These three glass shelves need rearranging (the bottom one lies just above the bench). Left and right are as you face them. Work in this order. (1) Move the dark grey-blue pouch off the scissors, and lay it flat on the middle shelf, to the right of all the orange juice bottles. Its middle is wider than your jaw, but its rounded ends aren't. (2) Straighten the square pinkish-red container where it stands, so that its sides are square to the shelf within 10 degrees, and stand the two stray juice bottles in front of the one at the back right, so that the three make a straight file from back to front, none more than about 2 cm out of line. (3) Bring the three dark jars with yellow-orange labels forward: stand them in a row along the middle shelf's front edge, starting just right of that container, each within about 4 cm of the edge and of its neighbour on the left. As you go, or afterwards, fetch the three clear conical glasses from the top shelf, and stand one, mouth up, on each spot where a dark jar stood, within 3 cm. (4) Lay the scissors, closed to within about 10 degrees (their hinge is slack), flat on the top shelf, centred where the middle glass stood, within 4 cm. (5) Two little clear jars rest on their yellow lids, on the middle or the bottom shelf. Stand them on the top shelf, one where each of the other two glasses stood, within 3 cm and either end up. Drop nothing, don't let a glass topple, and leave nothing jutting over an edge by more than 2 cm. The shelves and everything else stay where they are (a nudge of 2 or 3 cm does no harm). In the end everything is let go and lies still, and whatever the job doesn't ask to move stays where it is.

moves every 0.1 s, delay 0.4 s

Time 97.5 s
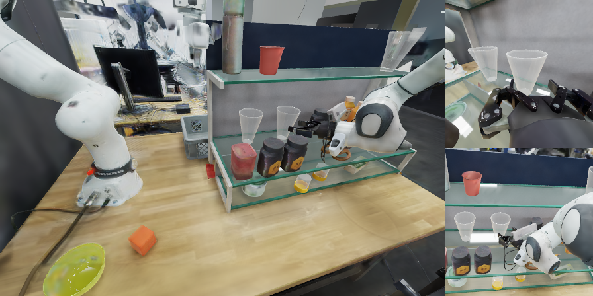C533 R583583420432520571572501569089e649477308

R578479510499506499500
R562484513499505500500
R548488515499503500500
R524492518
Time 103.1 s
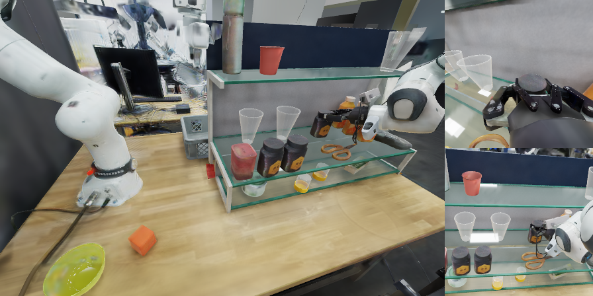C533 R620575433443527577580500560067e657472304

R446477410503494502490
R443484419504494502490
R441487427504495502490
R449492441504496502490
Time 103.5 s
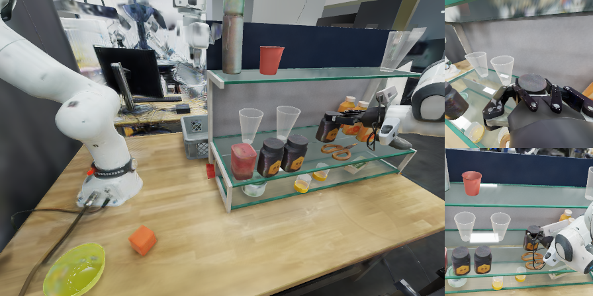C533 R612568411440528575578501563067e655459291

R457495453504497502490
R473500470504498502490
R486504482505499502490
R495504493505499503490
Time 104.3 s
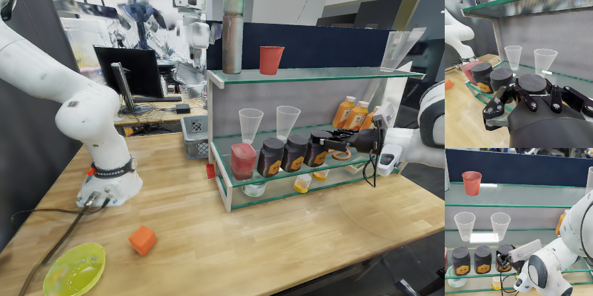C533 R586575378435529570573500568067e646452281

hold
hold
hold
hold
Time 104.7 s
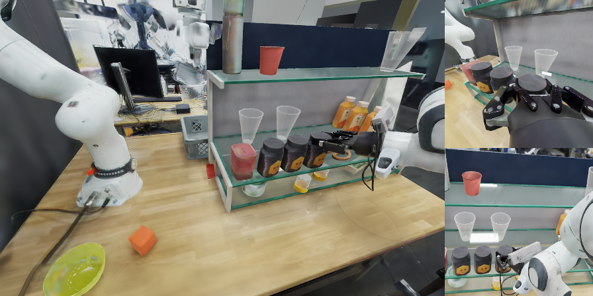C533 R585575379434526571573500568067e647453283

hold
hold
hold
hold
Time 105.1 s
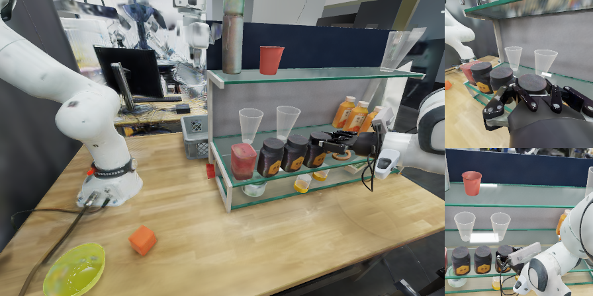C533 R585575379434525571573500568067e647454283

hold
hold
R499499499499499500521
R499499499499499500521
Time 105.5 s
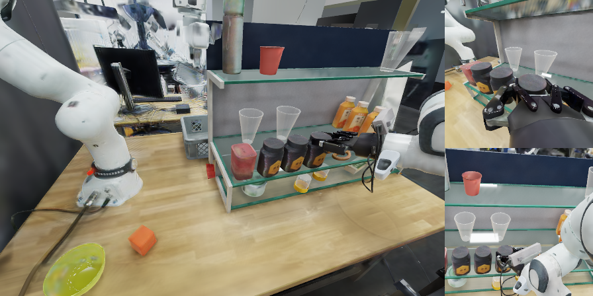C533 R585575379434524571573500568067e647454284

R503497495499499500521
R507495491499499500514
R517490482499500500506
R526484472
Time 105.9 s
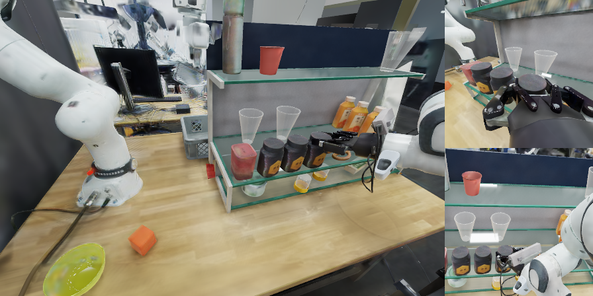C533 R585575378434524571573500568071e647454284

R535476467
R542469465499501500500
R553458478499503501500
R561449491499505501500
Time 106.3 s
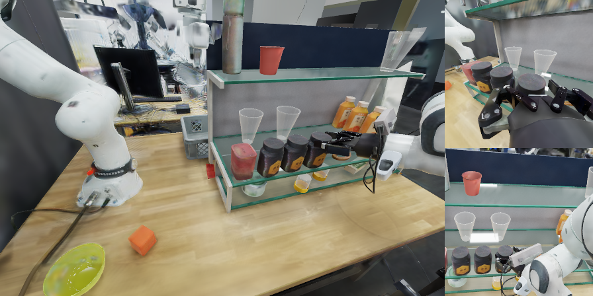C533 R587575377435524572574500567088e648453282

R569442508498508501500
R573440520497510500500
R573440528497512500500
R571441533496513500500
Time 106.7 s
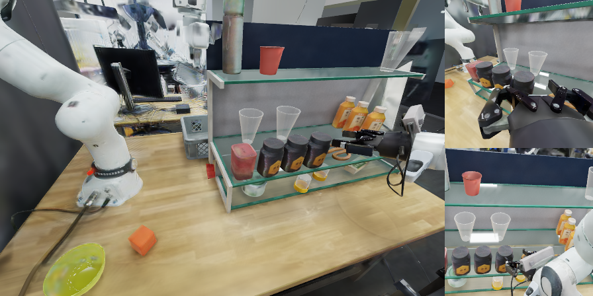C533 R599569372437525573576499566088e649448271

R569443539496514500500
R568445543496514500500
R568446547496515500500
R569448550496515500500
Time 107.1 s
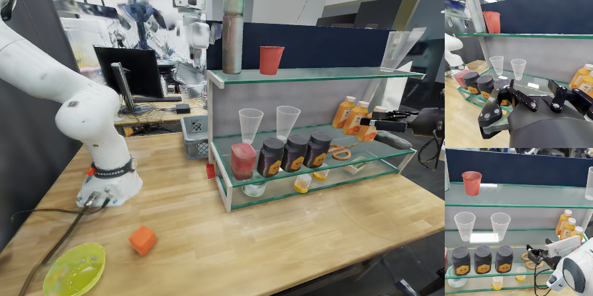C533 R618555378444525579581499558088e649444258

R569449552496515500500
R569450553496515500500
R568453555495514500500
R567456557495513501500
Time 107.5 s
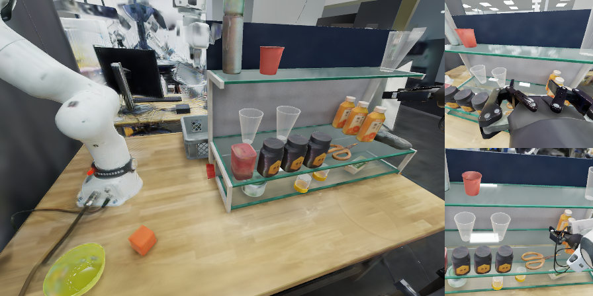C533 R641536392458526587590499543088e649443251

R559464557496510501500
R552471555497509501500
R537483549497507501500
R525492543497505501500
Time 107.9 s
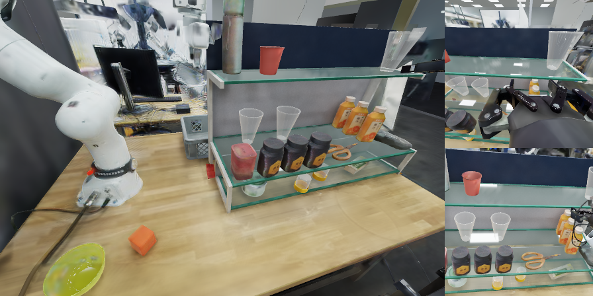C533 R658521404470528591595498531088e650443253

R516498530497504501500
R510500520497503501500
R507500511497502501500
R504499507
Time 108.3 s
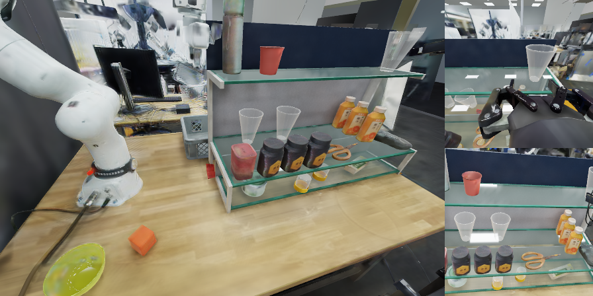C533 R673510419479529593597499523088e654445262

R504498504
R504498503
R503499503
R502500502
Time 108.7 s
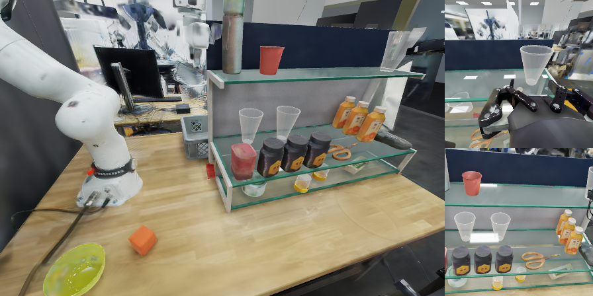C533 R675510424480530593598499521088e656446267

R502501502
R502501501
hold
hold
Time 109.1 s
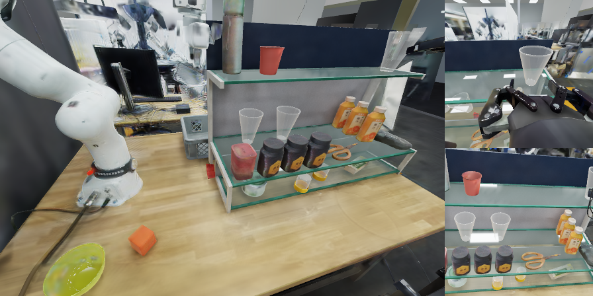C533 R676509425481531593598500520088e656447267

hold
hold
hold
R500500503
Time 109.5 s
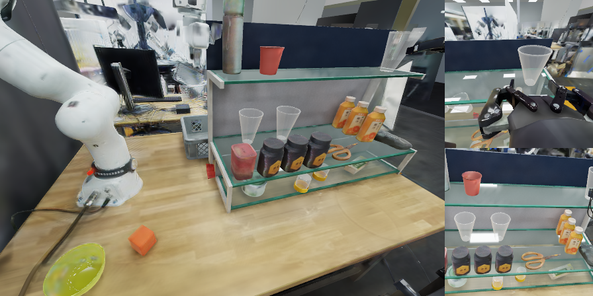C533 R676510425481531593598500520088e656447268

R502501507
R503503518
R504505528
R503508540
R502511550
R500511549
R498510546
